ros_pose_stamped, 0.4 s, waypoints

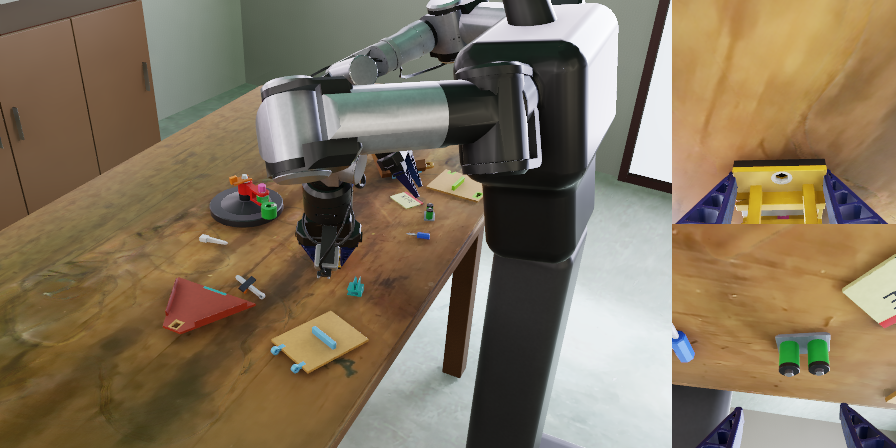R 239 -137 72, -48 -9 -88, 26 -96 -5, 53. L 312 125 14, 12 -22 -97, 91 42 1, 48. Camera -241 1130 788, 40 -76 -51, -88 -47 0
right_pose: {position: {x: 0.2390, y: -0.1371, z: 0.0722}, orientation: {x: 0.959, y: 0.134, z: -0.250, w: 0.010}}
right_gripper: {position: 0.0530}
left_pose: {position: {x: 0.3118, y: 0.1251, z: 0.0138}, orientation: {x: 0.536, y: 0.835, z: -0.063, w: 0.110}}
left_gripper: {position: 0.0479}

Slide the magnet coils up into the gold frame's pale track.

right_pose: {position: {x: 0.2140, y: -0.1514, z: 0.0245}, orientation: {x: 0.951, y: 0.168, z: -0.256, w: 0.045}}
right_gripper: {position: 0.0523}
left_pose: {position: {x: 0.3117, y: 0.1252, z: 0.0139}, orientation: {x: 0.536, y: 0.835, z: -0.062, w: 0.109}}
left_gripper: {position: 0.0032}
